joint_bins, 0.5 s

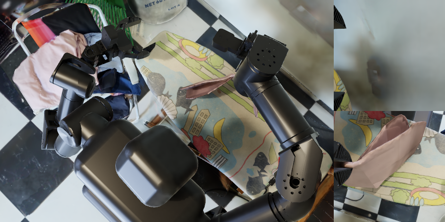R joints 52 -168 -73 -91 -45 55 81, 440 2 241, -7 -1 -100, 97 25 -7, 9. L joints 24 11 49 -161 29 60 -36, 372 335 193, 93 -26 -24, -28 -96 -4, 94. Camera 77 -18 1221, 12 11 -99, 69 -73 0

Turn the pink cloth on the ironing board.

133 148 127 109 139 126 128 0 128 128 128 128 128 128 128 255
